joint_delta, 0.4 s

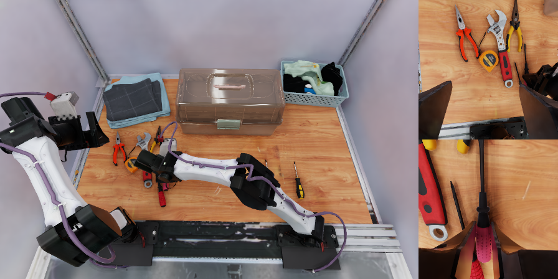R joints 72 138 114 -42 22 62, 206 201 20, 46 23 -86, 13 -97 -19, 19. L joints 39 68 75 -67 32 25, 237 392 244, 66 -15 -74, 1 -98 20, 88. Camera -114 12 854, 50 2 -86, 2 -100 -2

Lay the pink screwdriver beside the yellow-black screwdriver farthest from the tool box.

R500497526426499499488
